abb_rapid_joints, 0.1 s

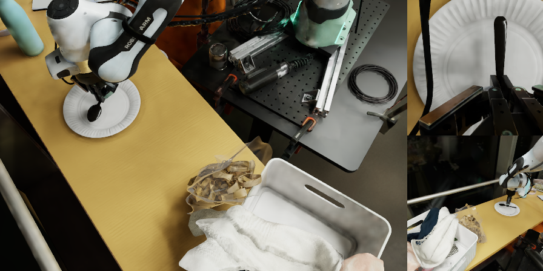R joints -12 49 -23 -94 24 139 -65, 578 -367 47, 0 -3 -100, -33 94 -3, 9. Camera 851 221 919, -36 -28 -89, -61 79 0
MoveAbsJ [-11.7,48.5,-23.0,-93.8,24.4,139.4,-64.9], vmax, fine, tool0;
g_MoveTo 9.5;

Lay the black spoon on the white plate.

MoveAbsJ [-13.8,51.3,-21.8,-89.7,25.7,137.1,-65.0], vmax, fine, tool0;
g_MoveTo 0.4;
